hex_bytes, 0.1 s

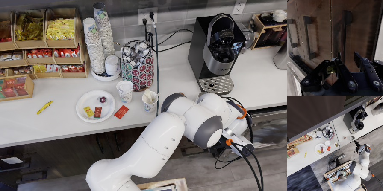R 411 1159 596, -13 69 71, -11 -72 69, 32. Camera 1078, -1 81 58, 100 1 0

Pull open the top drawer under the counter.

80380286F8008008009F6
